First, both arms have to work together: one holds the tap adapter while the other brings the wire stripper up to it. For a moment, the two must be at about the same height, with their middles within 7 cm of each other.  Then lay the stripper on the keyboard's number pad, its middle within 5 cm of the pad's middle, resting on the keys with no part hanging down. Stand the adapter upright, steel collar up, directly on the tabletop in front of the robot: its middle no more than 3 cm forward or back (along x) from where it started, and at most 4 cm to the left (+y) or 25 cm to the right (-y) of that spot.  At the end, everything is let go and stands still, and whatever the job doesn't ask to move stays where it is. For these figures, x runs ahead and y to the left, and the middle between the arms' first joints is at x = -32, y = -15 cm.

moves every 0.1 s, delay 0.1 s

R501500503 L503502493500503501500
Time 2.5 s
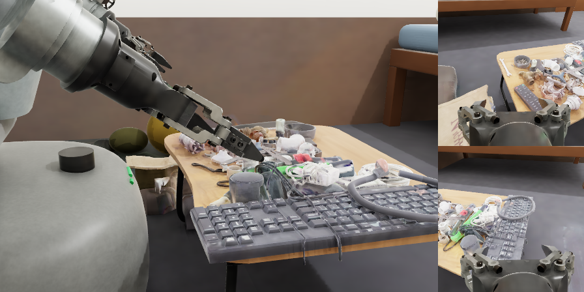C517 R503535373571556543549505413097e361497348 L467535526583555491494492400097e331499486

R501501506499499501500 L506505487501505502500
R503501511499498502495e505491478 L511509477501508502500e494490533
R504501514498498502495e508489472 L515510470502511503500e495489543
R501503515498497502500 L513512469502512504500
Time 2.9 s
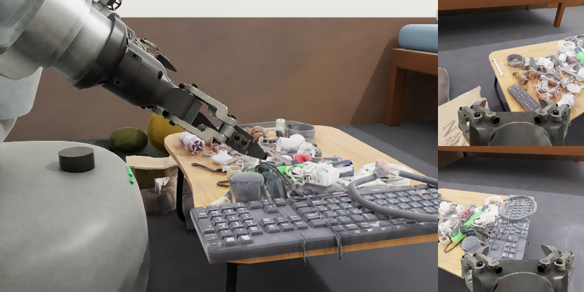C517 R505535375570558542549504413093e363496344 L471539519579558483484494401097e331498495

R502502519498497502493 L514510470501511503500
R504502520498497503493e517500478 L515511469501511503500
R505500524498496503495e526478449 L516512468502512504500e516503542
R502501516498497502500 L510508479501508503500e510498533
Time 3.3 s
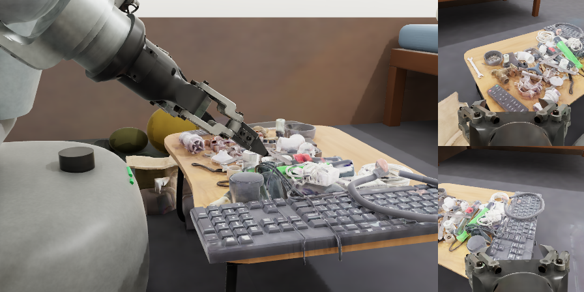C517 R507536382567561543551505414086e369493333 L476543507573563473469495405097e335498509

R499504518497496503493 L510508479501508502500
R503504520497497503493e540469447 L512512474501509503500
R502504525496494504495 L516512468502512504500
R500503518497495502500 L509509479501508503500e524474564
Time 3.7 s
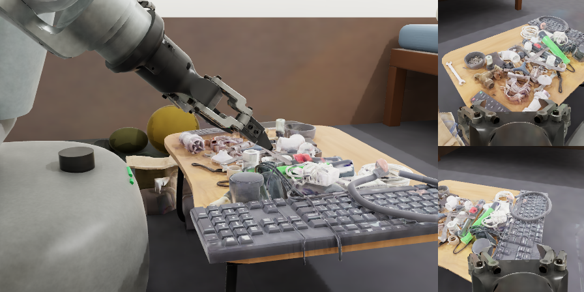C517 R507537388563564543553505415080e379484317 L481545498568565466459495409097e342497524

R502503520497496502493 L506511480504509504500
R505503526497496504493e565477464 L510512473504512506500
R503502525497494503495e562478469 L509510478504511505500e557467561
R504503527496494503492 L504510487507509506494
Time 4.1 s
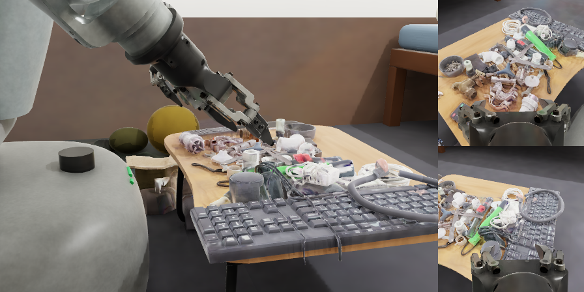C517 R509538397558568544556505418074e400477304 L484549489559570460447496415097e360484552

R505505531496495505493 L501508486510511509494
R505507535494494505488e589485491 L500505491513512510490e594432546
R504509533494493505492e584488500 L497507498515512512494e602421533
R499510519496495504495 L496507505513508510500e578434521
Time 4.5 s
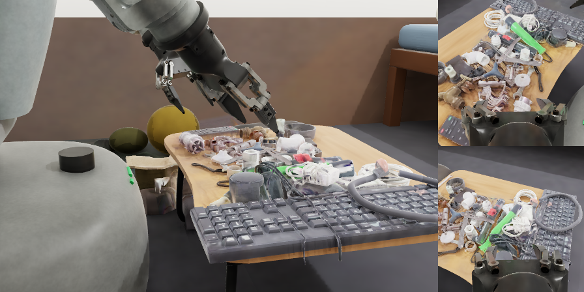C517 R512538410552573544561504421064e428474300 L485550481548577458436497423088e385470568

R500511517496496504492 L494509513518508512494e593418514
R502508522496497505493e553494511 L494510519521509514494e604403505
R501507517496497504495e543493510 L494510525521508513495e594408499
R499509514496497504495 L495511534526509514493e603393487
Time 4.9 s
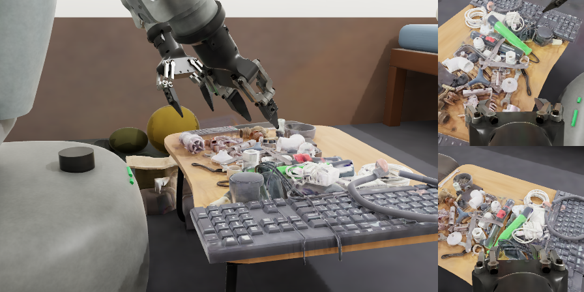C517 R513540418546578543565504424055e448472303 L484550471536582456428495431081e410455571

R501507515497498503500 L496511540528509514494e602390475
R500506512498498502500 L499509543526508511500e584401470
R499505509 L503506540525508510494e578408456
R501503507499499502500 L505503520520509509495
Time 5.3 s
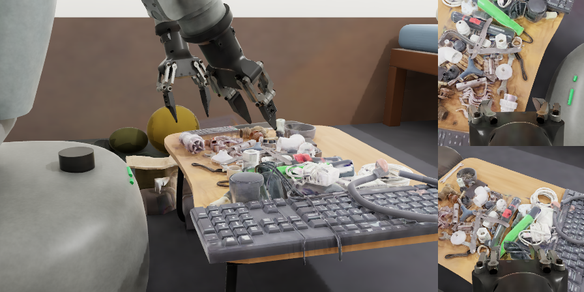C517 R514541423543580542566504425051e458471306 L482553480518596477421500439074e439431562

R501502505e513492504 L503503500514510509491
R501502501 L503502497511509508493e548459442
R499502499 L504501500509506505495e534467451
L504501500508506505494
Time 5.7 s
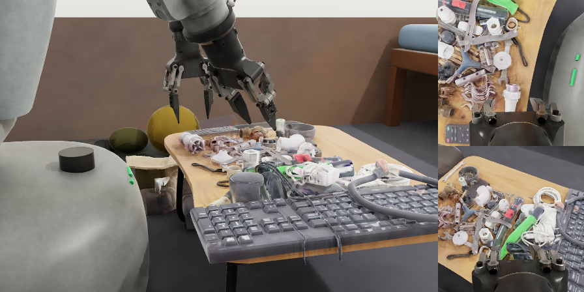C517 R514542424541581542567504426051e462469307 L482553479505600492414500449065e459412541

Re505489499 L501502498508506506495
Re506487499 L503501497508506505500e522478450
R499503498 L503500499506505504500e517480454
L504500500505503503500
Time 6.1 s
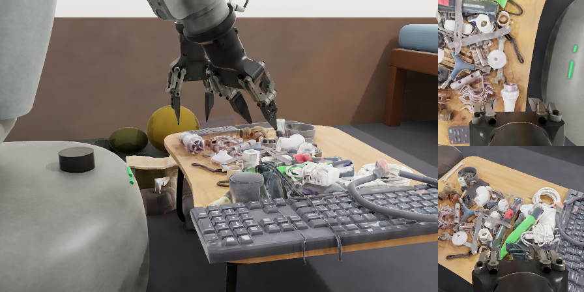C517 R514542424541581542567504426051e463467307 L481554478496600501410497456061e467405526

L504500501503501501500
Re504492500 L502500500e502496490
Re503492500 Le501496493
hold
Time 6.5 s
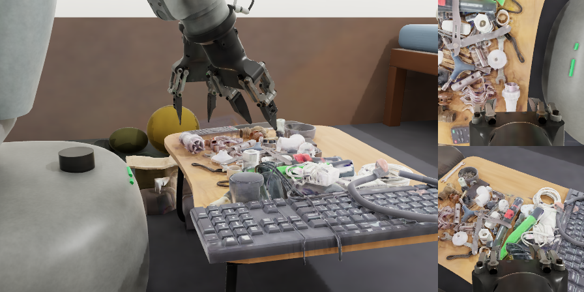C517 R514542424541581542567504426051e463466307 L482554478495600504410497457061e469403519

hold
hold
hold
hold
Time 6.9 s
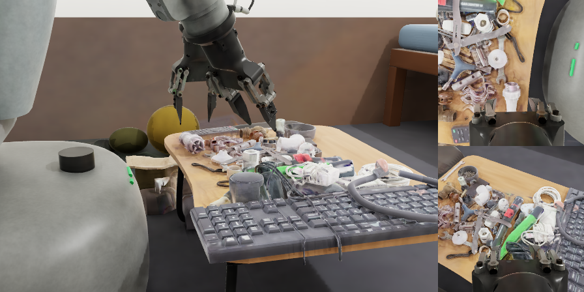C517 R514542424541581542567504426051e464466307 L482554479495600504410497457061e469402519

hold
hold
L500506500
L500512500500501500500
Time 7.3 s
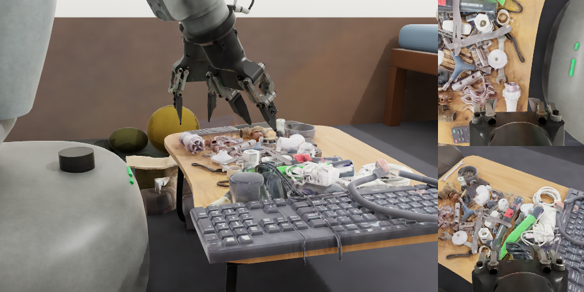C517 R514542424541581542567504426051e464465307 L482554478495600504410497457061e470403518

L499522501500502501492e513509482
L500529502501502500492e515514480
Re505489500 L500528505501501500493
Re506488500 L498524503
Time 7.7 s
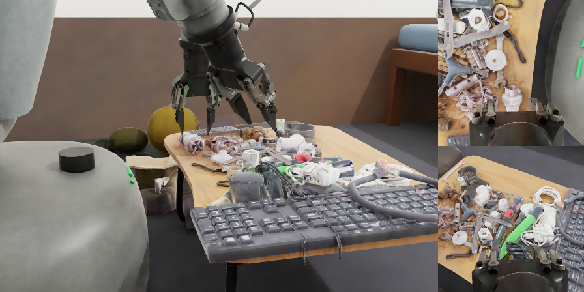C517 R514541425542580542567504426051e464465307 L481564479495600504409497459053e474407513

R498502498 L500516502
L500512501
L501506501500500500476
L501502501500500500476
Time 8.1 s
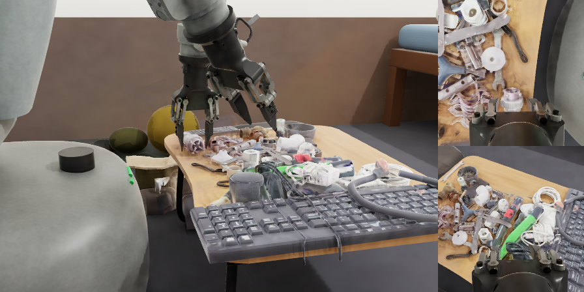C517 R514542424541581542567504426051e465463307 L481569480495600504409497459045e476412513

L501500500500500500483
L501501500500500500490
L501501500500500500490
L500500500500500500490
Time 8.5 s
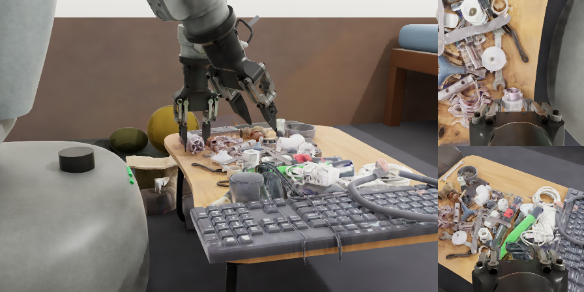C517 R514542424541581542567504426051e465462307 L481569480495600504409497459038e476412513

L500494500498500498490
L500488500496499496490
R500501503e508493503 L500480500491497493490
R500501506499500501500e513494507 L498475499487496491490
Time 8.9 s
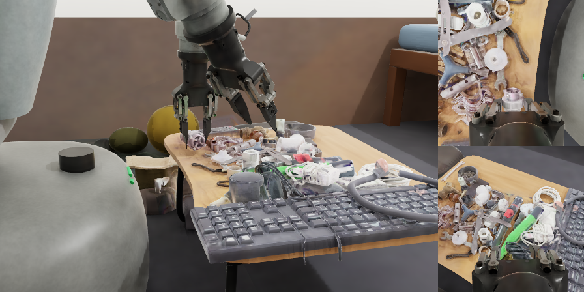C517 R514541425542581542567504425051e467462309 L483565479501600497409499458038e472409520

R497505512497500503494 L496479502485496491490
R498505517496500503494 L495485501484496491490
R498504526496500504489 L495490503484495490490
R499504531495500505492e543506538 L496491502484494490490
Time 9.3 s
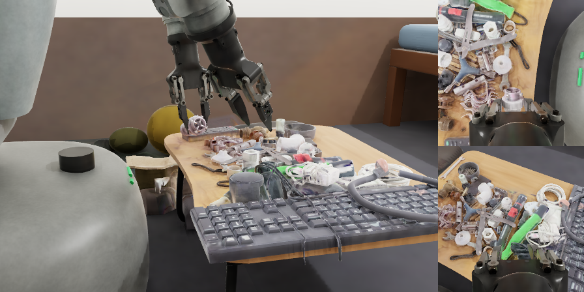C517 R513544430537585537565504424044e476463316 L483558479517595475412503452038e459406538

R500505536495500505487e546502545 L495492502484494490490
R499507536494500505491 L497491502484495490490
R497509534495499505489 L496492502484495490490
R499508533497499504494 L498492503484494490490e459523537
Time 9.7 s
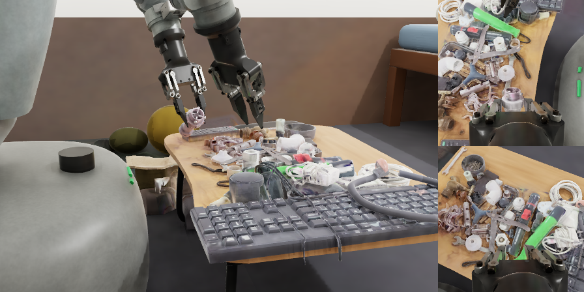C517 R511546443531590530565504424030e491465331 L484555478533583455416505446038e444412553

R501509527498500502494e525493536 L497493503484494490490e458526534
R502509525498500501500e522489534 L498493503484494490490
R500512520 L499493504485494490490
R500512517 L499494505486495490490
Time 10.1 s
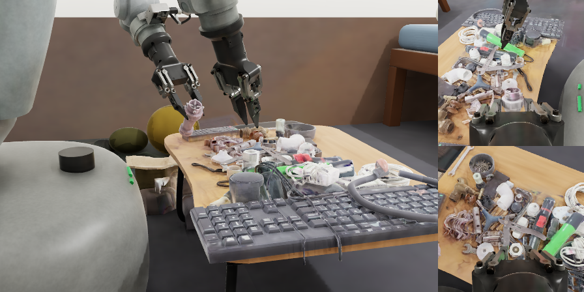C517 R512549452528592528564504424025e499464343 L483551478549564441421504439038e430422565

R501508510 L499497504491497494490e474521514
R500507508e508490513 L500497505490496494490e472524513
R501507508e509488514 L502492502487496491490
R501505505 L500498505491496494490
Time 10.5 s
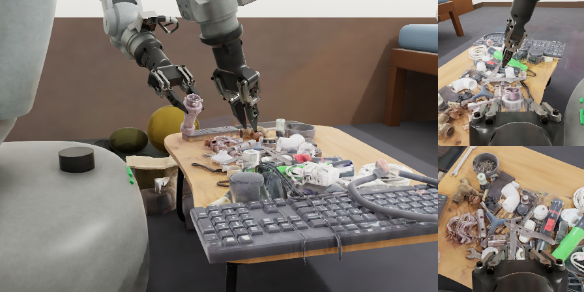C517 R512552456528592528564504424025e501463348 L483549478558548434424502435038e419431570

R500504503 L502497505491496494490e479523507
R501502504 L502493502488496492490e477528507
R501502503e505491507 L500497505491496494490
R500502501e505488506 L502497504492497494490
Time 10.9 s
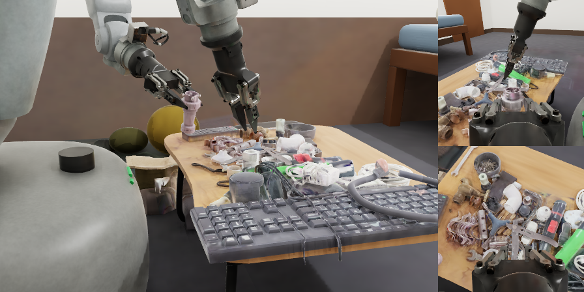C517 R512553458528592528564504424025e503461351 L483547478565533431427499431038e413441573

L502494502491497493490
L500497503491497493490e488525501
L500497503492497494490e468529503
Re503492504 L502497505493497495490
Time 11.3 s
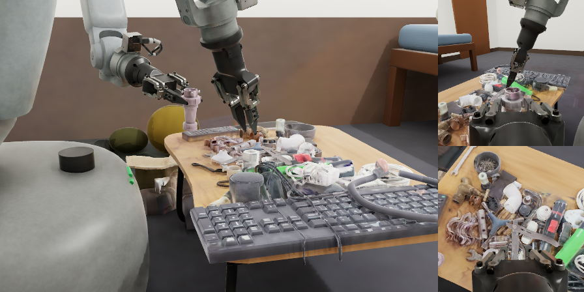C517 R512553457528592528564503424025e504459352 L483545478570518430430497429038e410449573

Re503492504 L503497503496498497490
L503499504
L502498501
hold
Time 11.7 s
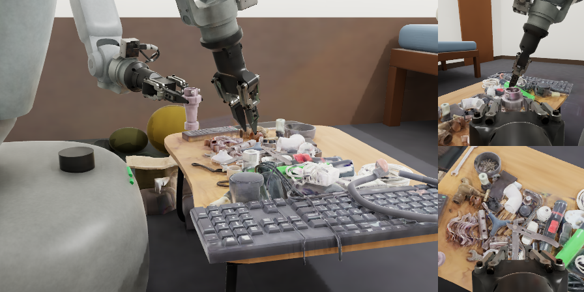C517 R512553457528592528565504424025e504457352 L484544479571514431431496428038e402454573

hold
hold
hold
hold
hold
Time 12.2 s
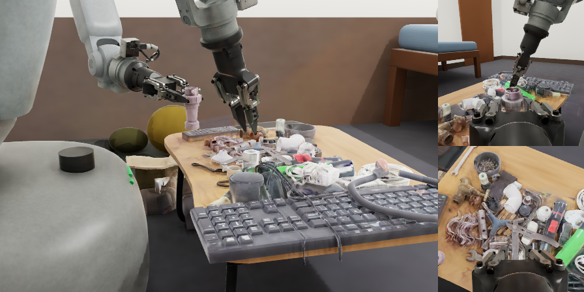C517 R512553457528592528565503424025e504458353 L484544479571513431431496428038e402454573

hold
R502505502
R503510503
R504517503
R504519502499501501500
R504518502
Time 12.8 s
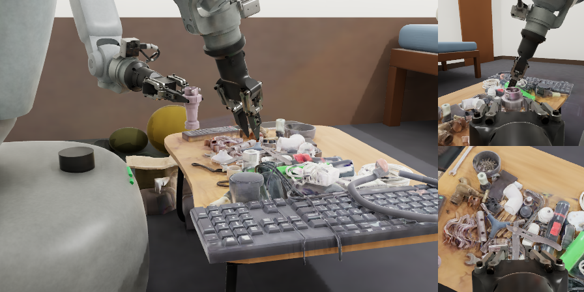C517 R514558459528592528564503423025e504459354 L484544479571513431431496428038e402454573

R503511502
R502509501e502498505
R502509501e502497505
R502508501
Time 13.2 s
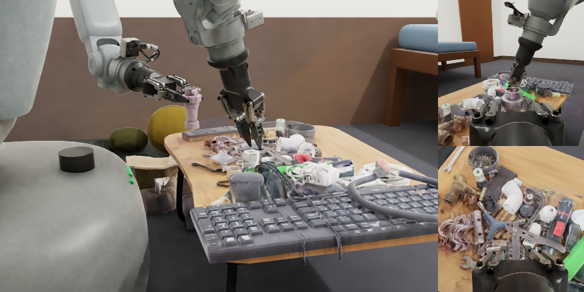C517 R515562460528592527564504423025e505460357 L484544479571513431431496428038e402454573

R502507501
R501506502
R500505500
R500505501
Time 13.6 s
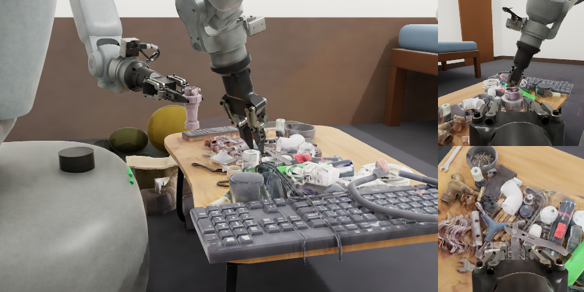C517 R516564460528592527564503423025e505460358 L484544479571513431431496428038e402454573

R500506501
R500506501e502496504
R499503500500500500476e502495503
R499501499500500500476
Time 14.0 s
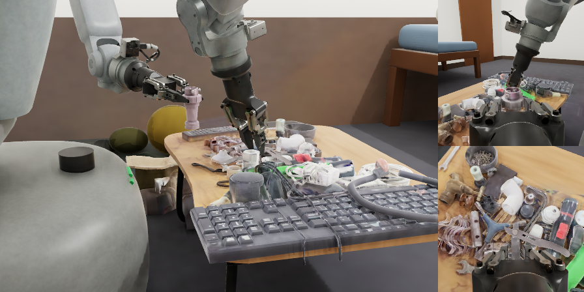C517 R516566460528592527564503423020e506460359 L484544479571513431431496428038e402454573

R498501500500500500485
R498501500500500500486
R498501499500499500486
R499500499
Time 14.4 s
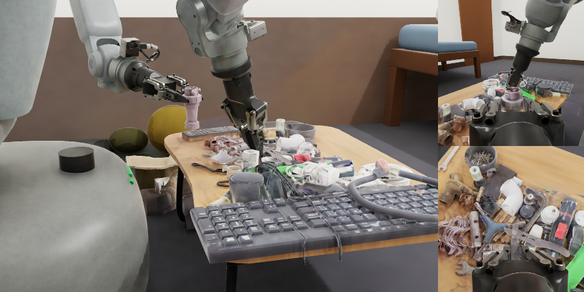C517 R516566461529592527564503423016e506460359 L484544479571513431431496428038e402454573

R499500499
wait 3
R500494500
R500489500
R499477504501500501490
